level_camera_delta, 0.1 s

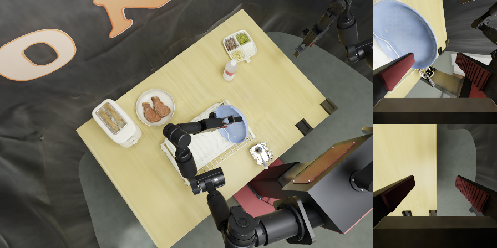R 581 1319 666, 1 100 -2, 80 0 60, 86. L 201 1230 269, 77 60 22, 59 -80 12, 86. Camera 1475, -1 98 21, 100 1 0

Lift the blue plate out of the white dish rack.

R500500500500500500500 L509505504500500500463
